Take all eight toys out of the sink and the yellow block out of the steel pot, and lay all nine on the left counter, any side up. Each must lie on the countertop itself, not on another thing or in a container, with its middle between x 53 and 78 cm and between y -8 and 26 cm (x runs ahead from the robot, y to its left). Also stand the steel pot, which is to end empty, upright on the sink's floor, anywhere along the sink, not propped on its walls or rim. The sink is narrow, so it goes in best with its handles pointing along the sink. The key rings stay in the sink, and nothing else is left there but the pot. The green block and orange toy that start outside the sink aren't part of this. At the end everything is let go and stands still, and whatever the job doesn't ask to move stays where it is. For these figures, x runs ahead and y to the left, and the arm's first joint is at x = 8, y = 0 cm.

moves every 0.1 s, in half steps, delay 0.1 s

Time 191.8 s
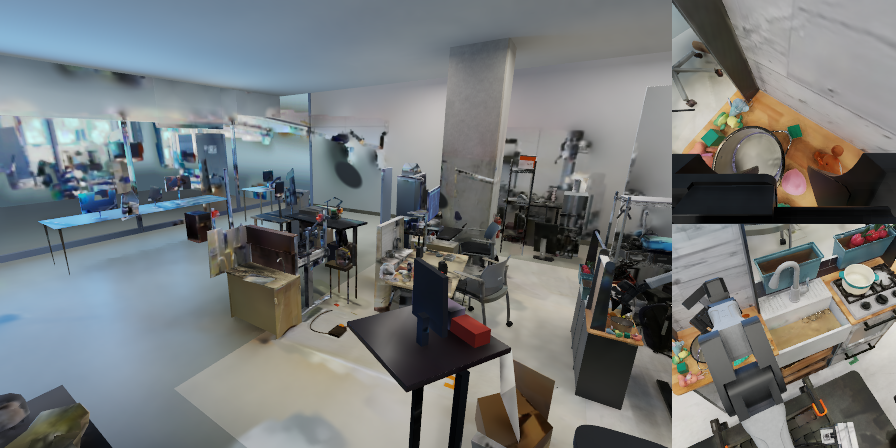C515 R999803783437578500501501600072

R489544494499502498492
R491548495499502498492
R493540499500502500492
R493526503501502502492
R488516508503502503492
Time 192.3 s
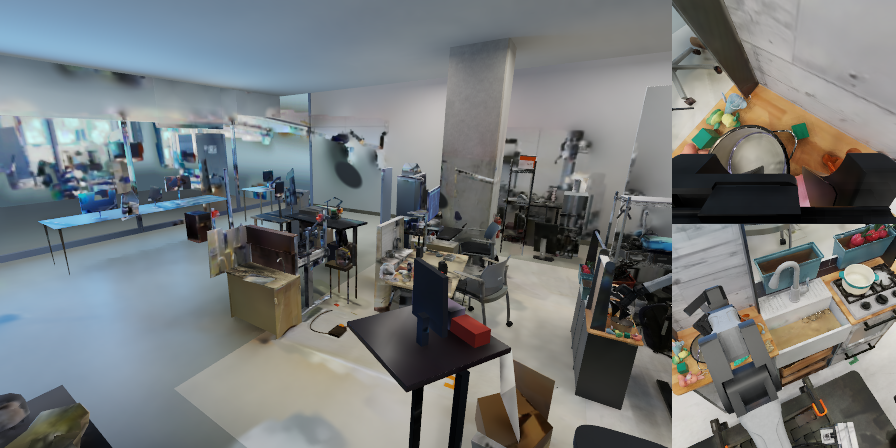C515 R999812781439579499501502600055

R486512508503502503492
R490510507503500503492
R489512505501500502495
R490514507501500502492
R492510506501500502492
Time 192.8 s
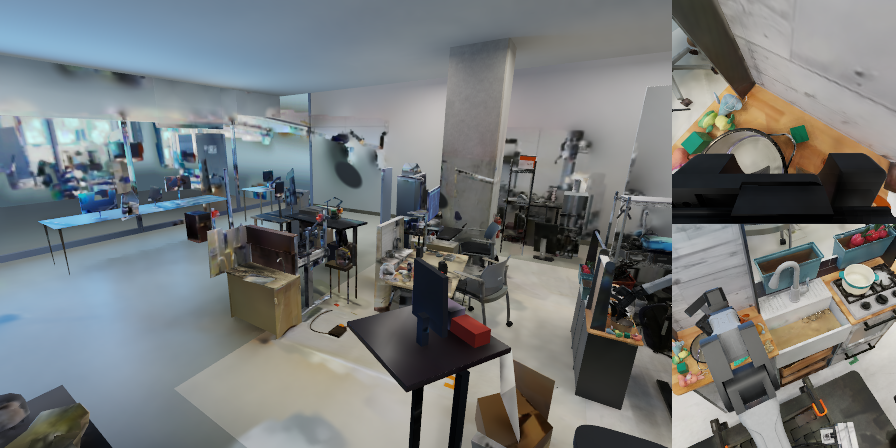C515 R999814782438578500502501600037

R495508503501500502492
R494508505
R494504505
R497504503
hold
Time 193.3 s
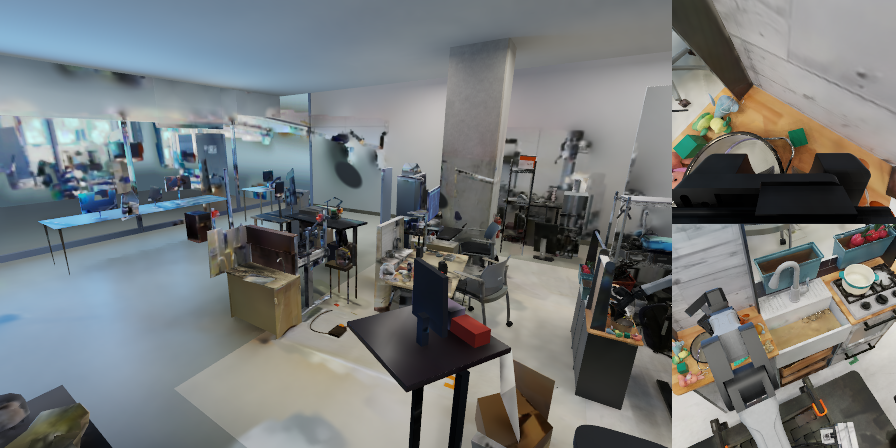C515 R999816783437578501502501600026

hold
R501502502501502502474
R502502504501502502474
R503504501500502500487
R506506499499500498488
